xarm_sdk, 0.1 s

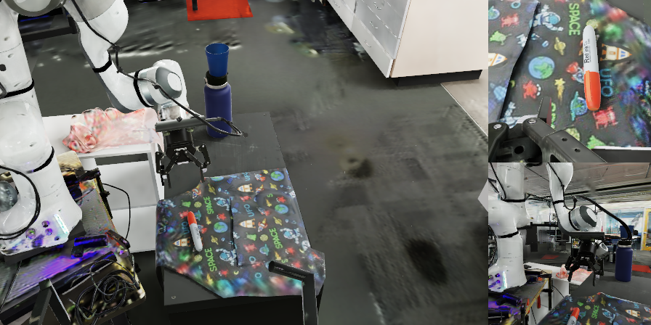R 340 -138 98, -20 -68 -71, -96 28 0, 87. Camera 32 -977 952, 38 65 -66, 86 -51 -1
arm.set_servo_cartesian([339.7, -137.9, 97.5, 179.9, -45.1, -106.3])
arm.set_gripper_position(844)

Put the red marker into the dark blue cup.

arm.set_servo_cartesian([335.4, -142.5, 77.1, 180.7, -44.6, -105.6])
arm.set_gripper_position(850)
